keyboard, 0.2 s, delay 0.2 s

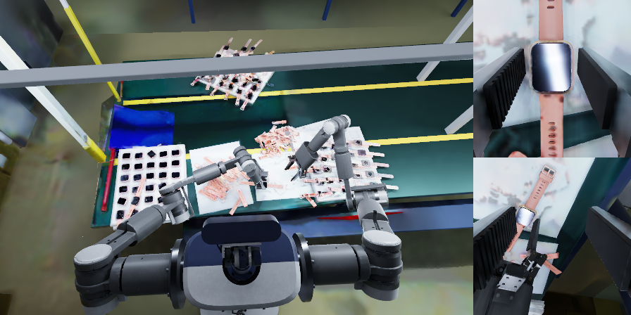R 247 1155 545, -30 94 -13, 38 -1 -93, 54. L 135 1290 553, 37 93 -3, -12 2 -99, 41. Camera 1314, 0 88 48, 100 0 0

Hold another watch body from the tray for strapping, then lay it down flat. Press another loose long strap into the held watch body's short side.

R> z2 L> a4 r32 s4 q3 z4
